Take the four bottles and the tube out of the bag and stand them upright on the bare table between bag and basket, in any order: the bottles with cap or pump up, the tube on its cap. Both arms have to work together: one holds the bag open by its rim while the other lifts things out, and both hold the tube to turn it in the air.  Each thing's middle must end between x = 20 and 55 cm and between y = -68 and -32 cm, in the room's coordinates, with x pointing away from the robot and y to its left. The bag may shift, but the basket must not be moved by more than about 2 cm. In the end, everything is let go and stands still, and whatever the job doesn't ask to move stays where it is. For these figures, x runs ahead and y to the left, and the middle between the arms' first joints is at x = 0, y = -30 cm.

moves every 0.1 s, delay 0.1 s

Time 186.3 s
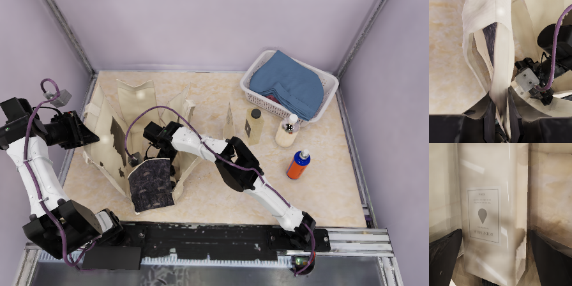C562 R447735330454568442470549582087 L405678356534568565591459496013

R500505486504498498500
R500507487503498498500
R500510488503498497500
R500511488502498497500
R500511488502498497500
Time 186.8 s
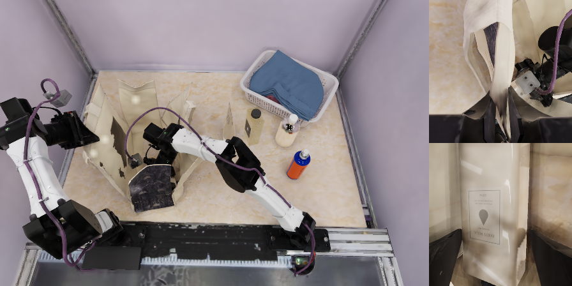C562 R447736330454568443469547582087 L405678356534568565591459496013

R500510488502498497500
R500510488502498497500
R500510488502498497500
R500510488502498497500
R500510488502498497500
R500510488502498497500
R500510488502498497500
R500510488502498497500
R500510488502498497500
R500510488502498497500
R500510488502498497500
R500510488502498497500
R499504491501493496500
R498498493500489496500
R497499491499487495500
R503500490498487496500
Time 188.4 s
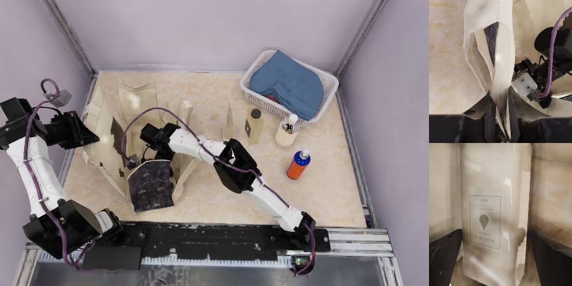C562 R445735329457569442466547581087 L405678356534568565591459496013

R509504491498491496500
R510507491498493497500
R508510492498495497500
R507512492498497497500
R506514492497498496500
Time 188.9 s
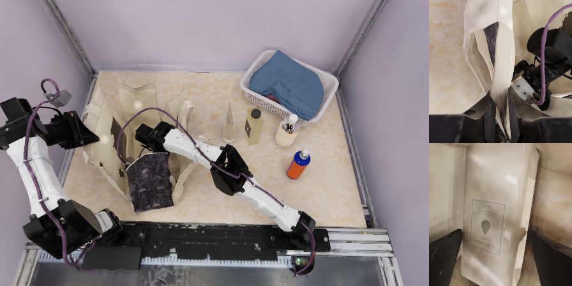C562 R444735329461569439459547578087 L405678356534568565591459496013

R506514492497498496500
R506514492498498496500
R506514492497498496500
R506514492497498496500
R506514492497498496500
R506514492498498496500
R506514493498498496500
R506513493498498496500
R506513493498498496500
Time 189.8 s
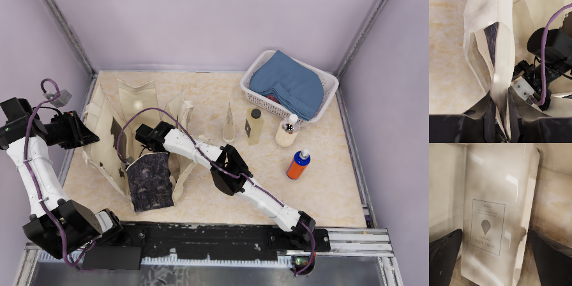C562 R444735329461569439459547578087 L405678356534568565591459496013

R506513493498499496500
R506513493498499496500
R506513493497499496500
R506513493498499496500
R506513493498499495500
R506513493498499495460
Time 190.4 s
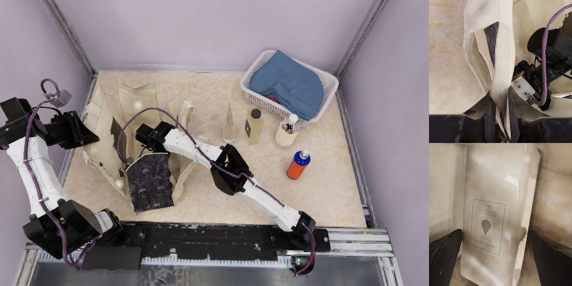C562 R444735329461568439458546578087 L405678356534568565591459496013

R506513493498499495460
R505513495499499496460
R505513495499499496460
R505513495499499496460
R505513495499499496490
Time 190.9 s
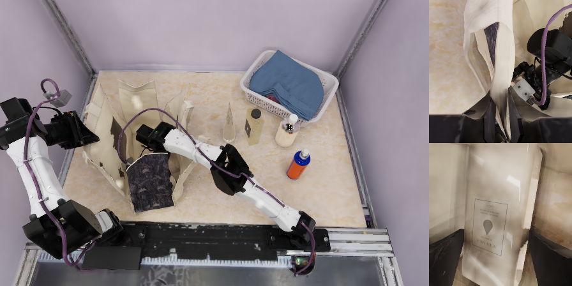C562 R444735328461568438458548577082 L405678356534568565591459496013

R505513495499499496490
R505513495499499496490
R505513495499499496490
R505513495499499496490
R505513495499499496490
R505513495499499496490
R505513495499499496490
R505513495499499496490
R505513495499499496490
R505513495499499496490
R505513495499499496490
R505513495499499496490
R503503497500499498490
R502494499500499500490
R501484500501499502490
R500475502501500504490
R497470508502501507490
R495465514503501509490
R491466523505503512490
R488467530506504515490
R487467528505504515490
R487472530505504516490
R486477533506505517490
R485480534507505517490
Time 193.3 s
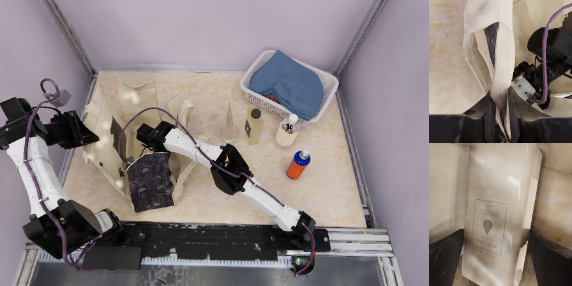C562 R444735329460567437458548577082 L405678356533568566591459496013

R485480534509504516490
R485483534510503515490
R485486534511503514490
R485489533511503514490
R485492533511503514490
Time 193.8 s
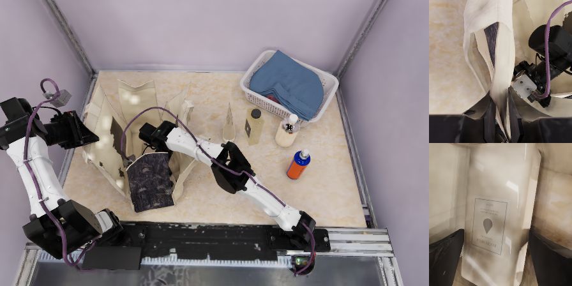C562 R444735329458564436458550576082 L405678356533568566591459496013

R485495533511503514490
R485497533512503513490
R485497533513502513490
R485497533513502512490
R485497533513502512490
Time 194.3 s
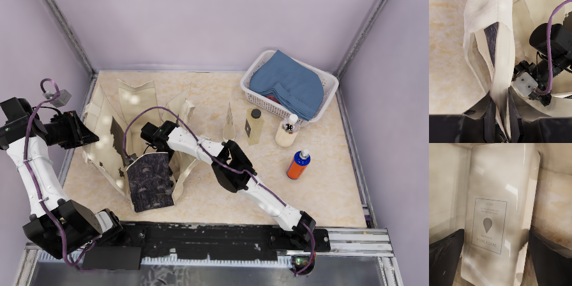C562 R444735329456562435458550576082 L405678356533568566591459497013

R485497533514502512490
R485497533514502512490
R485497533513502512490
R485497533514502512490
R485497533514502512490
R485497533514502512490
